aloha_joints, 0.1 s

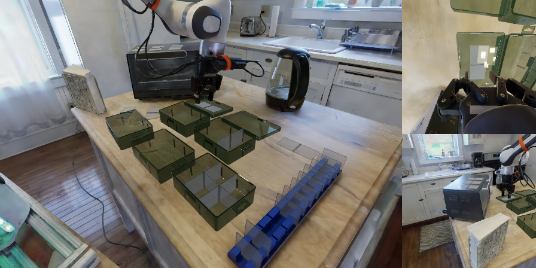R joints -21 45 8 -81 -2 116 -86, 663 -164 48, -14 12 -98, -94 28 17, 66. Camera 9 -560 384, 71 45 -54, 52 -85 -4
[-0.371, 0.781, 0.139, -1.409, -0.027, 2.018, -1.508, 0.75]

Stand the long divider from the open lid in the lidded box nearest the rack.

[-0.372, 0.773, 0.134, -1.453, -0.034, 2.073, -1.509, 0.75]
